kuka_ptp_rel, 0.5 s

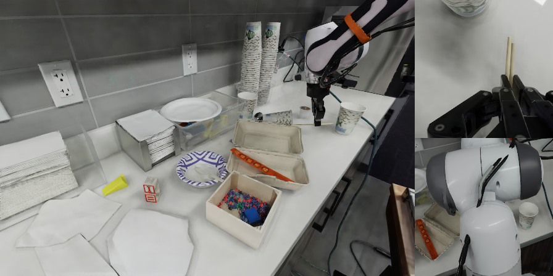R joints -10 14 -26 -126 -6 131 -50, 395 -323 54, -23 -6 -97, -31 95 2, 9. Camera 376 502 430, 46 -71 -54, -84 -55 0

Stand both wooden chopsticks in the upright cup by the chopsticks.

PTP_REL {A1 2.33, A2 -1.29, A3 -0.41, A4 7.17, A5 -9.90, A6 -19.81, A7 3.36}
GRIP(0.4)
